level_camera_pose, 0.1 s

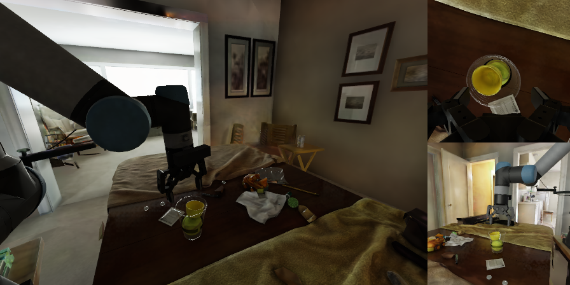R -84 279 422, 6 100 4, -77 7 -63, 85. Camera 435, 0 28 96, 100 0 0
R479570356506600504423507437085

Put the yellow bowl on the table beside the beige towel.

R479570356505600504423507437085
